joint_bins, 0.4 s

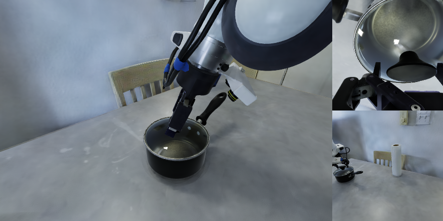R joints 15 25 5 -121 13 166 -30, 622 227 114, 29 20 -94, -58 81 -1, 82. Camera 383 450 356, 65 -55 -52, -65 -76 -2

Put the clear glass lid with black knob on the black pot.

126 98 127 116 127 110 129 255
